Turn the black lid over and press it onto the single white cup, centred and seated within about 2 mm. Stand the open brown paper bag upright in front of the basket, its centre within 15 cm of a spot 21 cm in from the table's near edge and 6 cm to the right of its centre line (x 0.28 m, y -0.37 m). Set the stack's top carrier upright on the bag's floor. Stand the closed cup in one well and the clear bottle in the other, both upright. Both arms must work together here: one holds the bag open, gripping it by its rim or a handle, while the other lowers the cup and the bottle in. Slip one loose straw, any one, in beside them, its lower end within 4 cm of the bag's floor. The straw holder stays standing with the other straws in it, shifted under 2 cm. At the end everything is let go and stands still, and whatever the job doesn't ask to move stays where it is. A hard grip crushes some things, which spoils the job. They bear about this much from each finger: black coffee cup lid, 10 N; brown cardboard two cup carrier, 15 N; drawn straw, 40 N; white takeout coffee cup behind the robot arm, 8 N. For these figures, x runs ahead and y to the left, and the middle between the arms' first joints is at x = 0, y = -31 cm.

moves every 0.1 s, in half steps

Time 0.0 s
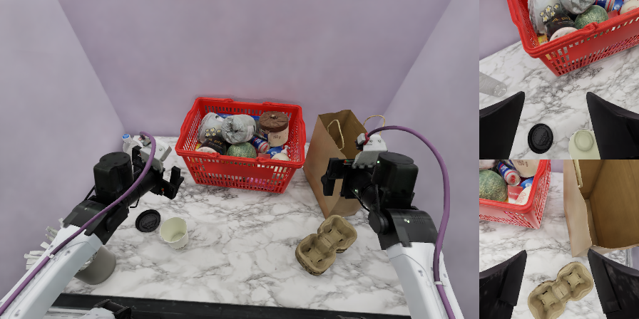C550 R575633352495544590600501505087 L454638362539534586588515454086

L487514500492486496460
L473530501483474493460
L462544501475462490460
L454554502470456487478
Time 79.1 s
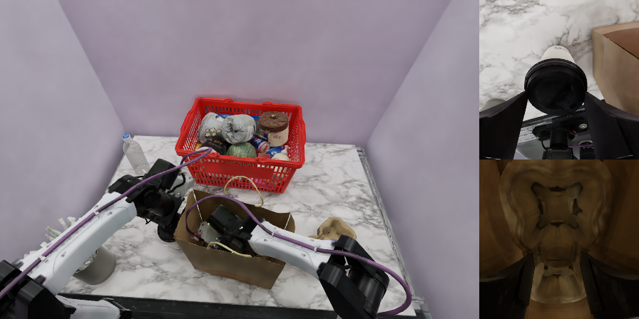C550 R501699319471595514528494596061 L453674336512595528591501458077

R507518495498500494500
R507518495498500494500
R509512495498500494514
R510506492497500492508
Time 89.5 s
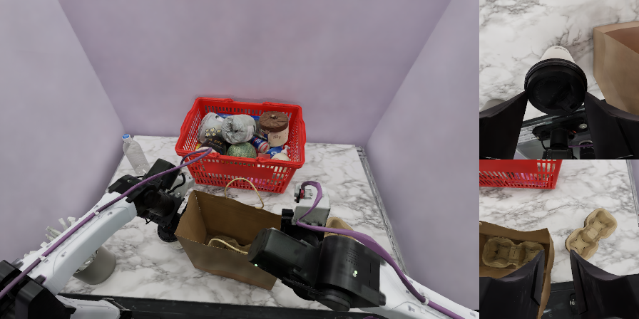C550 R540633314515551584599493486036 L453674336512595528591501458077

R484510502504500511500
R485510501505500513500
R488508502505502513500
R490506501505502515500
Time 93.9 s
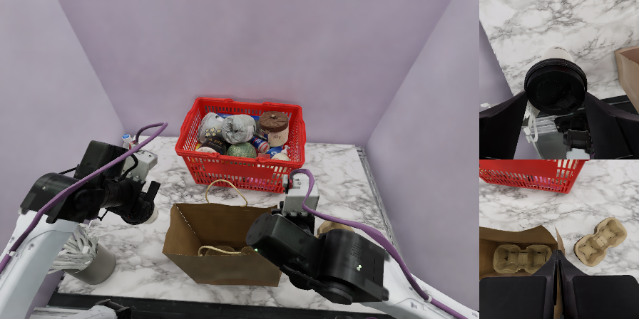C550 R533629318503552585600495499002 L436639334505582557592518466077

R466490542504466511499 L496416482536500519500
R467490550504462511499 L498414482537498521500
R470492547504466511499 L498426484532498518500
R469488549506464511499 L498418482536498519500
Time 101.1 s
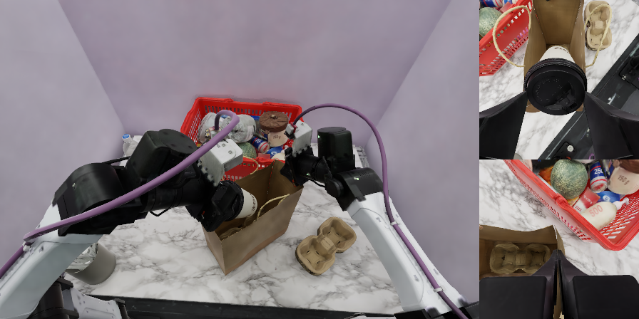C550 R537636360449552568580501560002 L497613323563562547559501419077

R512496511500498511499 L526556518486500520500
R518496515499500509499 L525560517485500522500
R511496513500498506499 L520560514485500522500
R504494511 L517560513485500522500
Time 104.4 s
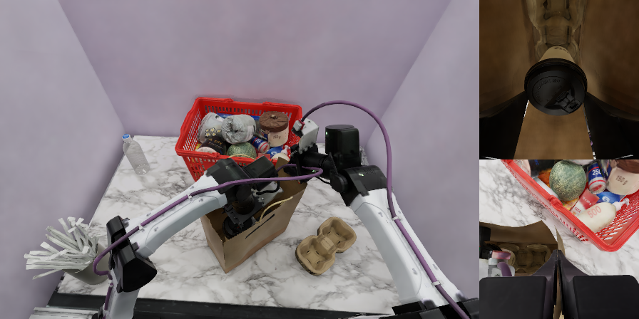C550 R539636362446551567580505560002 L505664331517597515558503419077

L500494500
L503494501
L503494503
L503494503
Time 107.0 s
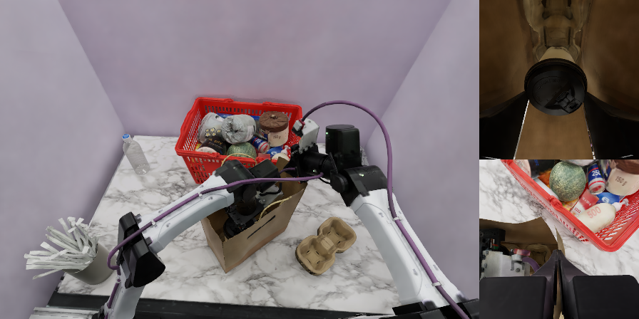C550 R539635362446550567580505560002 L506670333513598512559502419077

L498514501
L497512499
L497508497
L497504499
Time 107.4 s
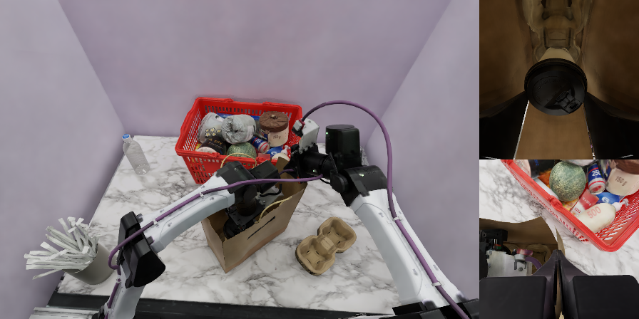C550 R539635362446550567580505560002 L506671333512599512559502419077

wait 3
L497502499499500503500
L497506499
L496510499498500505500
L496510499
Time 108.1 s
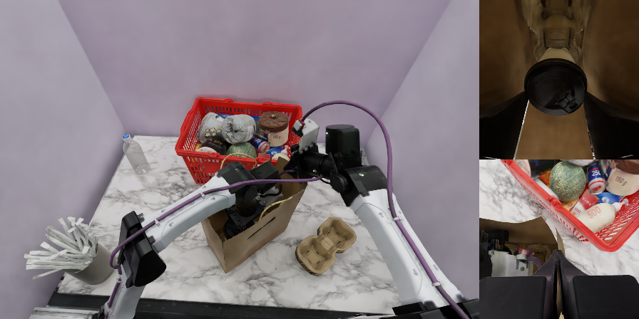C550 R539635362446550567580505560002 L506672333511599511559502419077

L496510499498498505500
L494510500
L494506500
L496506499497498503500
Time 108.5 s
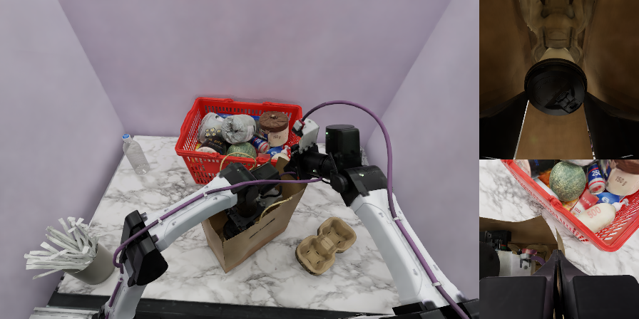C550 R539635362446550567580505560002 L506674333509599510559502419077

L499504503
hold
L503498503
L503494503
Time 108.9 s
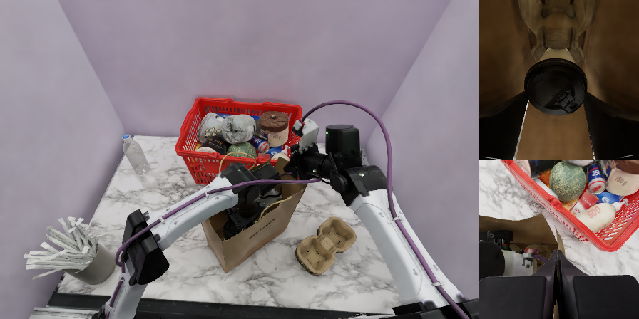C550 R539635362446550567580505560002 L505675333508599509559502419077

L506494504
L506494504502500499500
L506496506
L508496506
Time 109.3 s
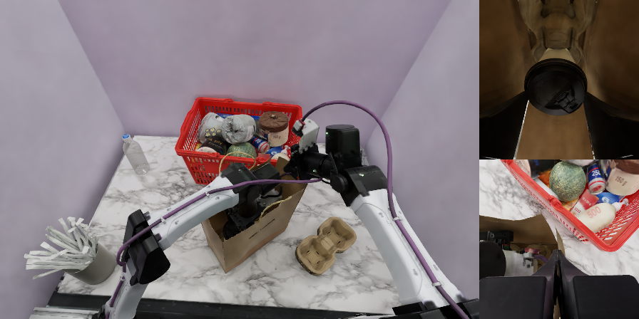C550 R539635362446550567580505560002 L506675333508599509559502419077

L509498507
L509498507
L509500507
L509502507
L510502509
L509502507
L511502507
L509502507
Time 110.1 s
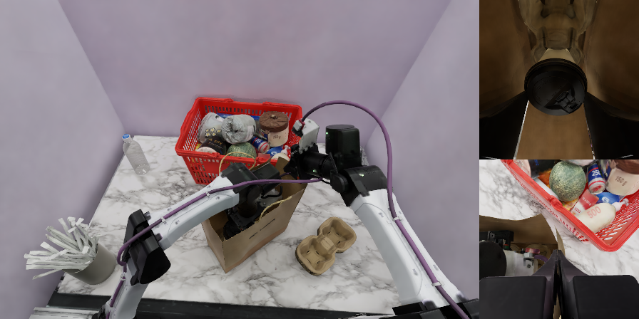C550 R539635362446550567580505560002 L506675333508599509559502419077

L509502507
L509502507
L506502506
L506502504
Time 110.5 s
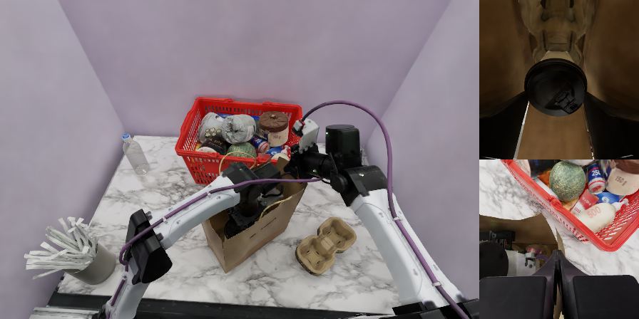C550 R539635362446550567580505560002 L507675334509599509559502420077

L503502503
hold
hold
L501502502500500500510
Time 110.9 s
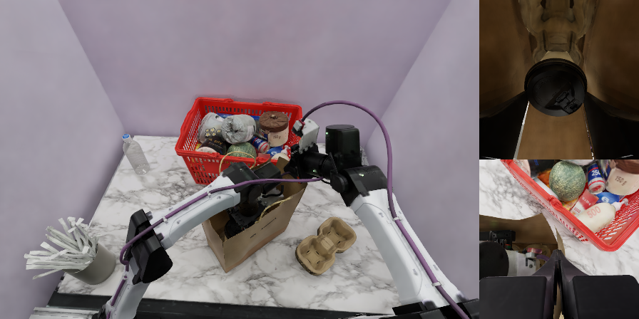C550 R539635362446551567580505560002 L507675334509599509559502420078

L501500502500500500510
L501500502502500499508
L500492500
L498480501503500497500
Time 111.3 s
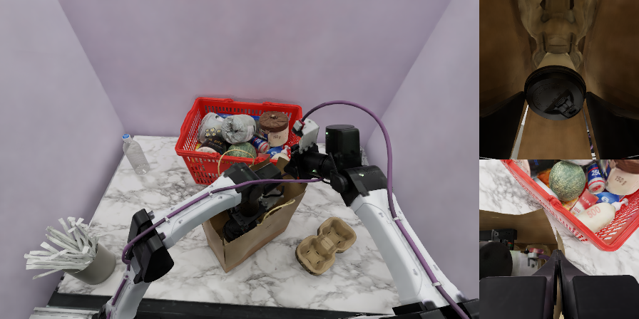C550 R539635362446551568580505560002 L507676334508599509559502420085

L499468498506500494500
L499446498511500488500
L499422498513500483500
L499424498513500483500
L499426498513500483500
L497432499512500485500
L497440499510500486500
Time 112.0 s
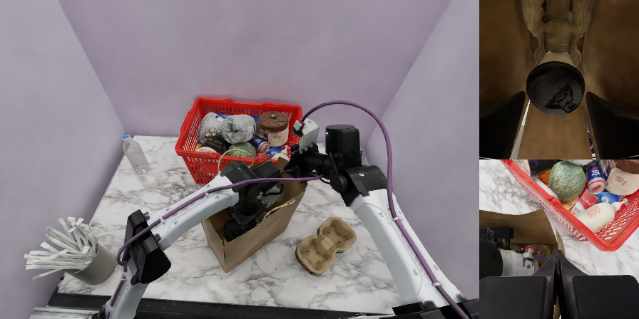C550 R539635362446551568580505560002 L507674334511599511559502420085

L499446498509500488500
L497448499509500488500
L497450499509500488500
L497462497506500492500
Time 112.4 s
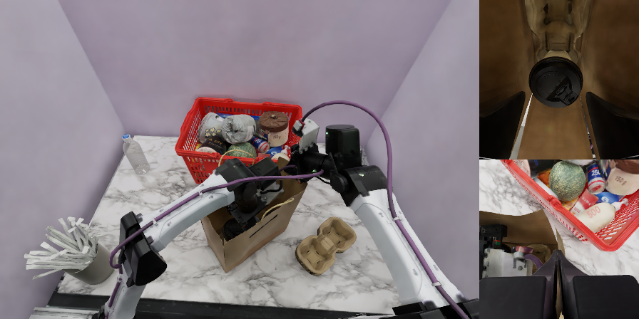C550 R539635362446551568580505560002 L507668334515598514560502420086

L497480497
hold
L497516499
L497518499496500506500
L497516499498500505500
L497516499498500505500
L497516499
L499516498
L499516498
L499516498
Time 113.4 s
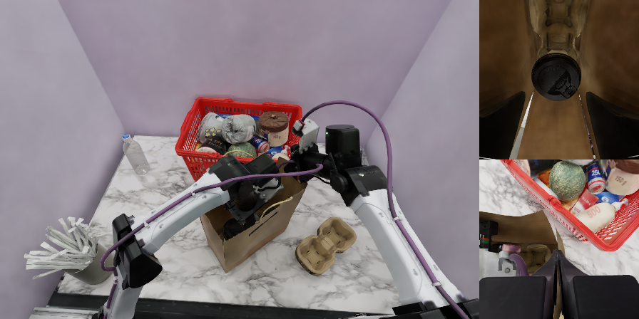C550 R539635362446551568580505560002 L507665334518597516560502420086

L499514498
L499512496
L499508496
L499504498
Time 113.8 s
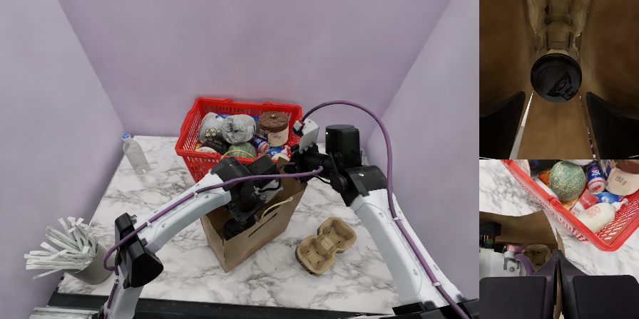C550 R539635362446551568580505560002 L507666334516598515560502420086

hold
hold
hold
L494468489505502490465
L488436479508502482465
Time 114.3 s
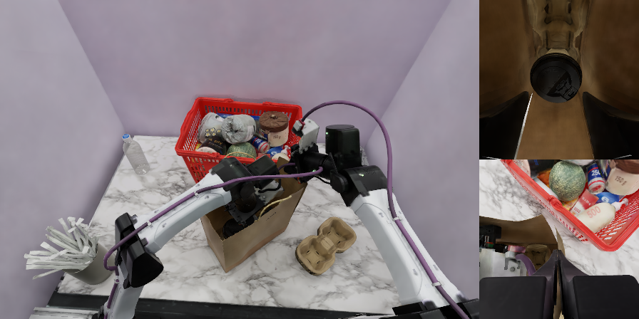C550 R539635362446551567580505560002 L506667333515598514560502420064

L484402474517502471475
L488358479528500458500
L491338480533500450500
L495340479535502449500
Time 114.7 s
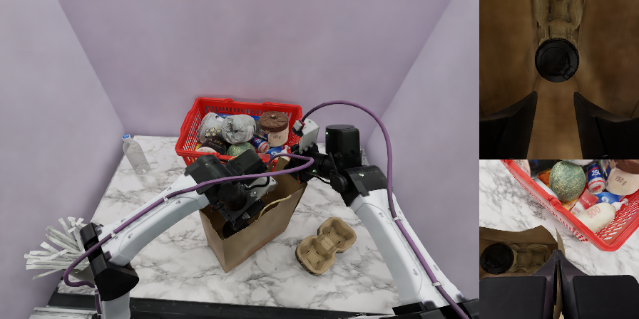C550 R539635362446551567580505560002 L502652330528593523560502420051

L495358479532502453500
L496368478530504458500
L501368485531502457500
L502360489533502454500
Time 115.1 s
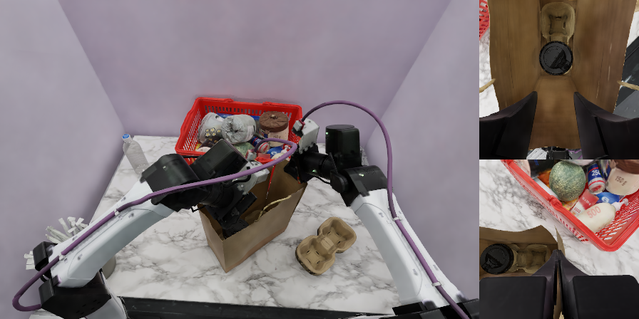C550 R539635362446551567580505560002 L500637327542584533560501420051

L477360512535492456500
L449360535537482455500
L430384555533474463500
L420412567528470471500
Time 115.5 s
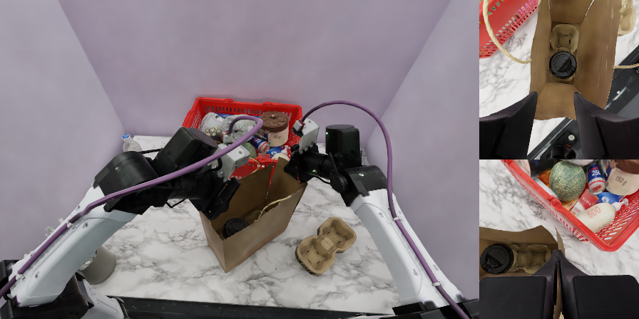C550 R539635362446551567580505560002 L492623331551573546566501425051

L424446567522470479500
L455470548517480488500
L458478549516482490500
L453472553518480490500
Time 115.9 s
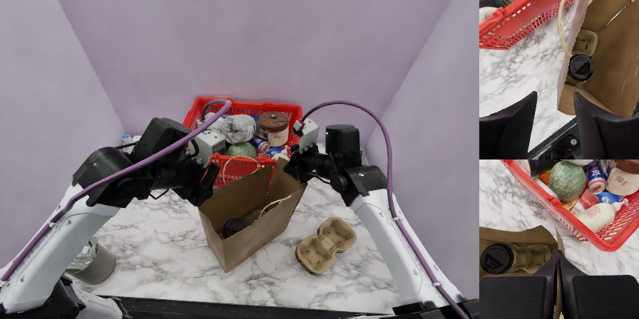C550 R539635362446551567580505560002 L483624338545571553576501435051

L437472563519476489500
L448466550519480489500
L451464547519482489500
L452466549522482490500
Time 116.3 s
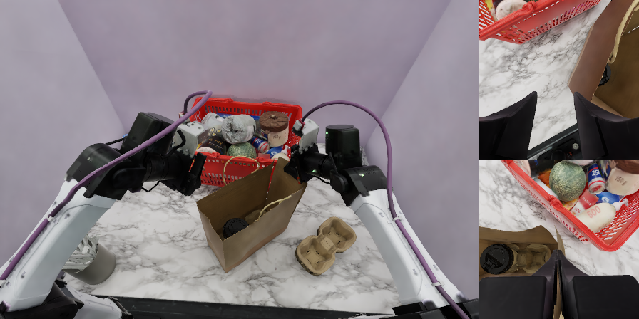C550 R539635362446551567580505560002 L474625346538571559584501445051

L438474558520478491500
L447472549521482493500
L450468550521482493500
L450470552523482494500
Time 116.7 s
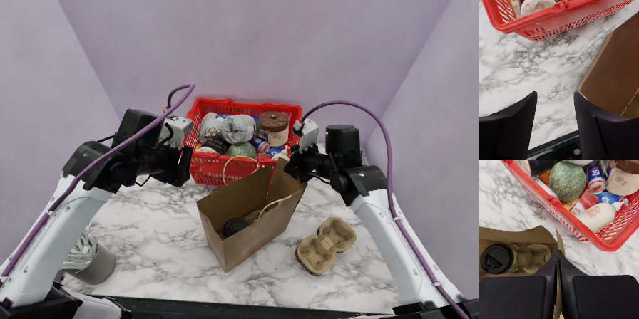C550 R539635362446551567580505560002 L466628353531571564589501455051

L439474560521478495500
L448474550521482495500
L449472552522482496500
L448478557522480496500
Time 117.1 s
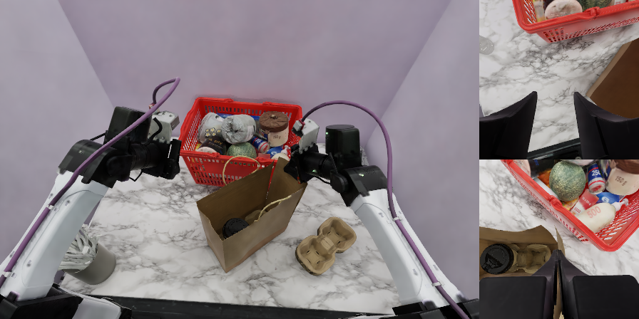C550 R539635362446551567580505560002 L457630359524569568594501466051

L436482565521476499500
L446480557521480499500
L447482561519480500500
L447490566518478498500
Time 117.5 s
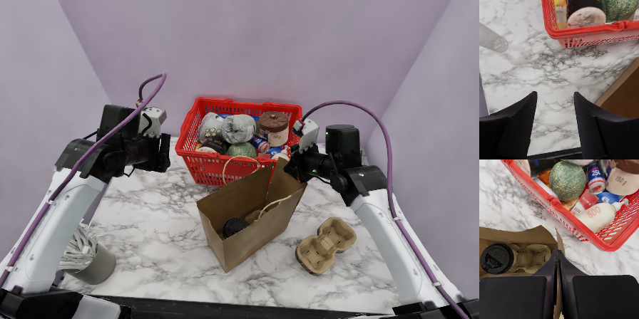C550 R539635362446551567580505560002 L448631366516567572597502477051

L435498574516474498500
L446494562517478500500
L447492561517478500500
L446490562519478500500
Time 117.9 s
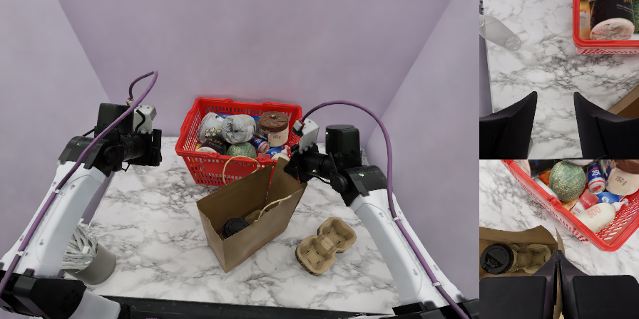C550 R539635362446551567580505560002 L439635373507567574599503488051

L434492570520472497500
L443492561518476498500
L444494562518476498500
L444492564519478500500
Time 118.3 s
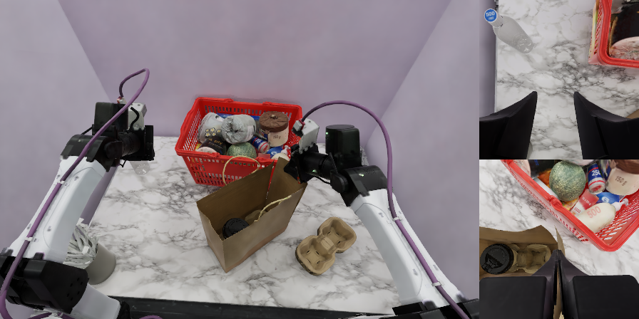C550 R539635362446551567580505560002 L430638380499566575600503500051

L433494573521474499500
L442490559519478500500
L443490561519478500500
L444488562519478500500
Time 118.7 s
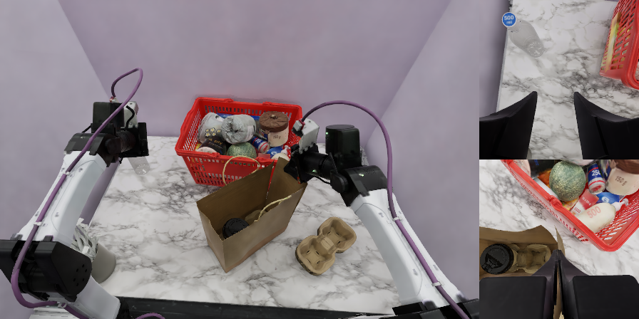C550 R539635362446551567580505560002 L422643387491565575599502510051

L434494570520474502500
L423498576520472502500
L426488577522474501500
L434472577526476501500
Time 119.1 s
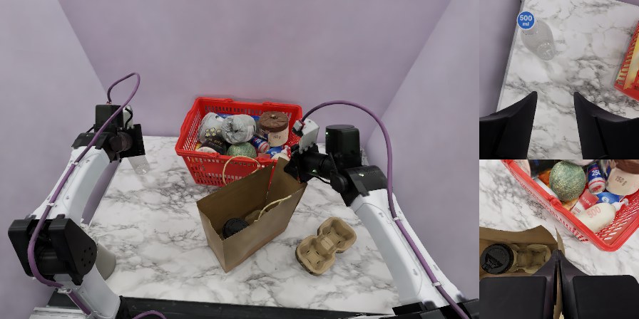C550 R539635362446551567580505560002 L412653394482568571598503522051

L449456567529482503500
L460452561529486503500
L466452554527490503500
L468454554525490504500
